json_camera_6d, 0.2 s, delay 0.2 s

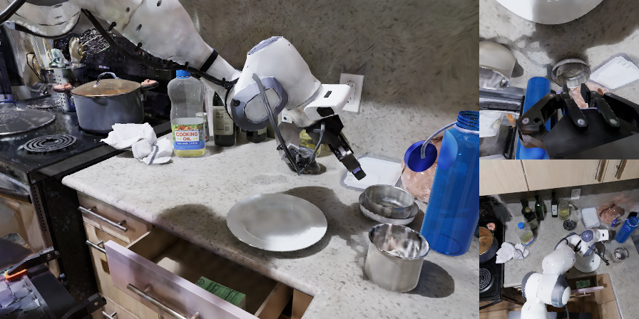R 260 23 773, 63 70 34, 0 -44 90, 31. Camera 624, 0 -91 -42
{"arm": {"position": [0.260, 0.023, 0.773], "rotation": [-0.780, 0.564, 0.272, -0.004, -0.438, 0.899], "gripper": 0.031}}

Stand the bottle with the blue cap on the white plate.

{"arm": {"position": [0.193, -0.009, 0.770], "rotation": [-0.815, 0.567, 0.122, -0.153, -0.413, 0.898], "gripper": 0.036}}
